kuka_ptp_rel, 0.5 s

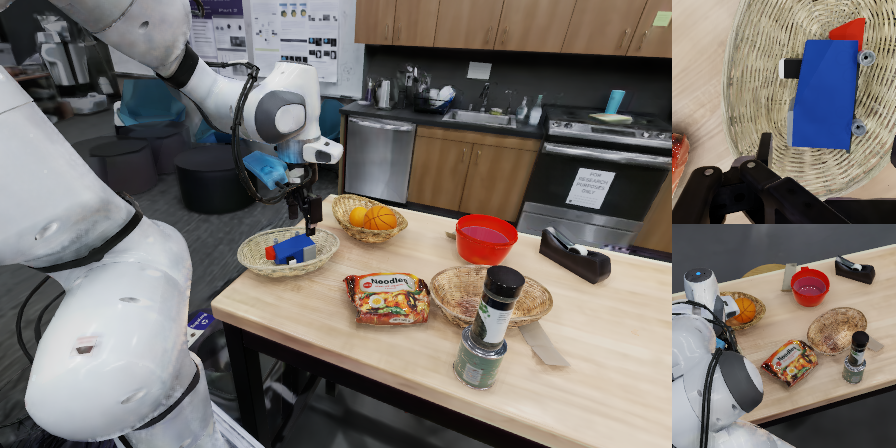R joints -40 -23 56 -144 25 130 22, 424 121 97, 0 0 -100, 42 91 0, 85. Camera -109 -322 497, 73 48 -49, 56 -83 2

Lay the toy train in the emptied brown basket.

PTP_REL {A1 0.55, A2 0.46, A3 -0.62, A4 -0.06, A5 -0.52, A6 0.23, A7 0.29}
GRIP(84.2)
